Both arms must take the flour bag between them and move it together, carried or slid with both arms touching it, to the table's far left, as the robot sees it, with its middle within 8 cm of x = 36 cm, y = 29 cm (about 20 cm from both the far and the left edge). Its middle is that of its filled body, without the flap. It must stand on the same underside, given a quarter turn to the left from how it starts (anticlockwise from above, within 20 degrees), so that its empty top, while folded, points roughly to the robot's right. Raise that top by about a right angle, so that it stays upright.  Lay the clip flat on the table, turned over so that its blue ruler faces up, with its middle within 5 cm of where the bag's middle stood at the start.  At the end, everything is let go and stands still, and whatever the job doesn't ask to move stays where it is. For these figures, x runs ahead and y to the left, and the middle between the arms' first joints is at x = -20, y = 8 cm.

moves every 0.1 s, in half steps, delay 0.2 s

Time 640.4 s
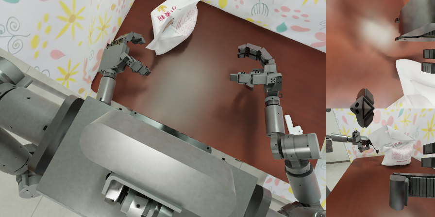C580 R563684311407521529464434434123e610688196 L475708330572568486476543587124e394679237

R513510491497504495500
R519512489499504494500
R518514487501504493500
R520516486500504491500
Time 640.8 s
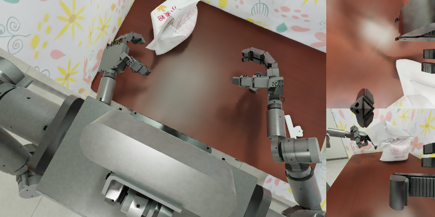C580 R566687309409526531460435436123e610689192 L475708330572568486476543587124e394679237

R520516486500504491500
R518514487498504492500
R518514487498504492500
R514510488499504494500
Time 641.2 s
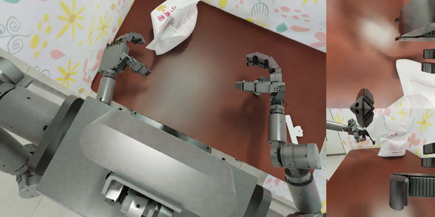C580 R570690306411532533454437437123e610689188 L475708330572568486476543587124e394679237

R514510488499504494500
R517512485501504493500
R518514482501504493500
R518514482500504491500
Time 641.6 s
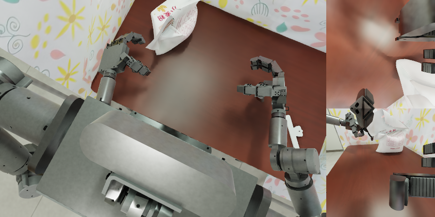C580 R574693303414537536448440439123e609689183 L475708330572568486476543587124e394679237

R519512484500504491500
R519512484501504493500
R516512483501504493500
R512510488499502494500e506494486
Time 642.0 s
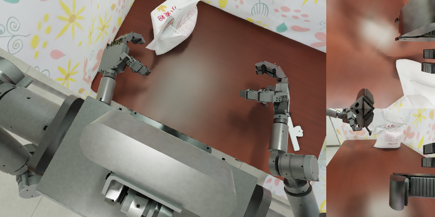C580 R578696300418542539443443441123e609688178 L475708330572568486476543587124e394679237

R514510487499502494500e512494488
R518512482499504494500
R517512480501504493500
R515512481501502493500
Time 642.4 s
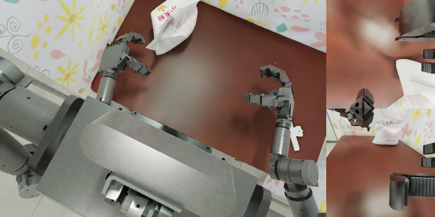C580 R581698296421546541439446442123e609687174 L475708330572568486476543587124e394679237

R517512480498502492500
R518512482500504491500
R518512482501504493500
R513508485500502496500
